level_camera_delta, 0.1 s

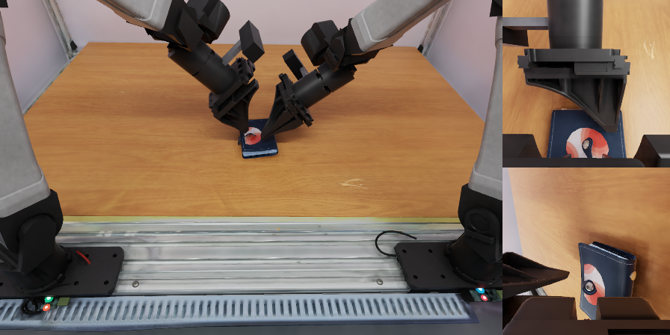R 38 379 467, -78 62 -7, 62 79 6, 0. L -11 373 494, 70 71 7, 9 0 -100, 35. Camera 425, 2 71 70, 100 -2 0

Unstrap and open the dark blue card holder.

R508509494497502499500 L509515497498500501501
